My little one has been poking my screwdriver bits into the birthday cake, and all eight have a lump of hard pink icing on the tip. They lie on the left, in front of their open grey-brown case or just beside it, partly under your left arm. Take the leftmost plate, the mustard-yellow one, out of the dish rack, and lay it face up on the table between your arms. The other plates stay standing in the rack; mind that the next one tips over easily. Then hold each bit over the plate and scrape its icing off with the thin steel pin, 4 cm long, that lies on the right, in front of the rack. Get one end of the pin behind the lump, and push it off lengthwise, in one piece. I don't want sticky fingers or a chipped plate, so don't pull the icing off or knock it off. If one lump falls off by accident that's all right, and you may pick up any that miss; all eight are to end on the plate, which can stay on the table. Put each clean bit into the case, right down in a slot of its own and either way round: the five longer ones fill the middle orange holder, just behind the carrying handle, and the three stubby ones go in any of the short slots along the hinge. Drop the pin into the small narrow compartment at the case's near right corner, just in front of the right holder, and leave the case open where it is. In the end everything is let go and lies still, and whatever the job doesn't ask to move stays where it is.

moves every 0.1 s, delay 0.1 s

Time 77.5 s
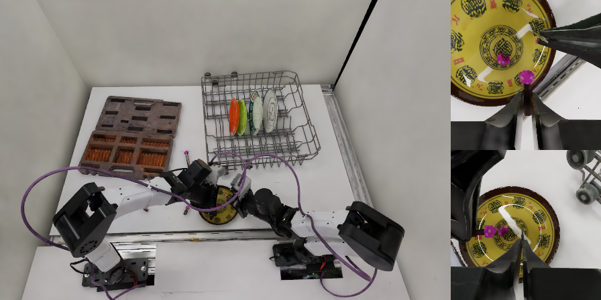C557 R510724347424536554557500582002 L498732331550586512580460455011

R494513468497489496499
R495513475498491497499
R496512480498493497499
R497510484498494498499
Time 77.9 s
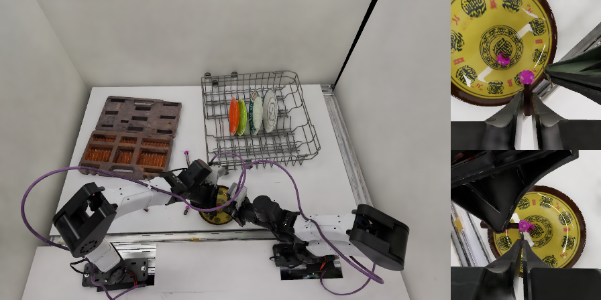C557 R506724338418536544547500588002 L498732331550586512580460455011

R498508487499495499499
R499507494499498499499
R500507499
R500506501499500500499
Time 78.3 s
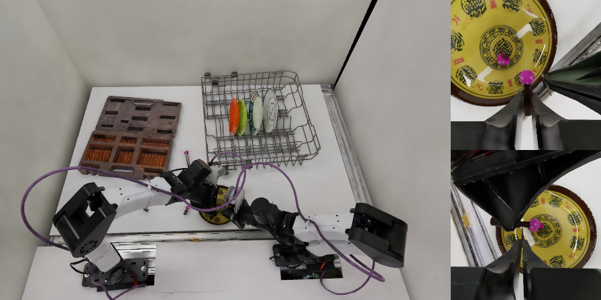C557 R506725336417537541544500590002 L498732331550586512580460455011

R500505502
R499504503500501501499
R500505501
R501506499499500499499
